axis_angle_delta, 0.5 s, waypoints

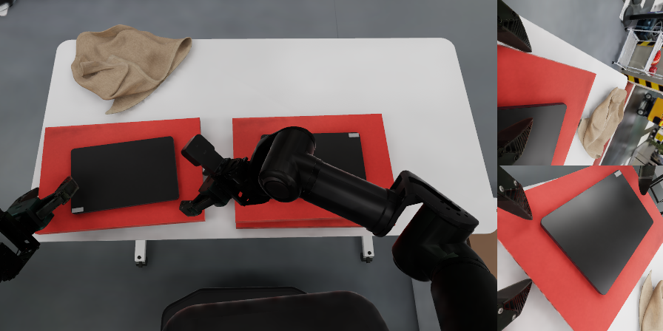R 380 135 34, 17 56 -81, 84 -52 -18, 89. L 407 456 52, 79 -6 -62, 19 -92 33, 96. Camera 147 15 884, 33 -3 -95, -3 -100 2

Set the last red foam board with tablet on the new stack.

right position: -0.8 1.6 1.4; rotation: 0.91 0.08 0.41 2.5; gripper: 8.5
left position: 0.3 -2.2 0.5; rotation: -0.75 -0.27 -0.60 3.2; gripper: 9.5
